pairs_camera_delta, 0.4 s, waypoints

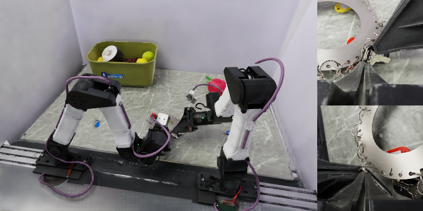R 70 102 922, -92 12 38, 39 12 91, 1. L 40 126 912, 42 -45 79, 91 15 -39, 2. Camera 705, 0 -78 -62

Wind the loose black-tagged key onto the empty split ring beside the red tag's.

R: position x=-1 y=-3 z=-1 rotation rx=+0.7 ry=-0.9 rz=+0.3 grip=-1 | L: position x=-2 y=+0 z=+0 rotation rx=+0.4 ry=-0.5 rz=-0.9 grip=-2
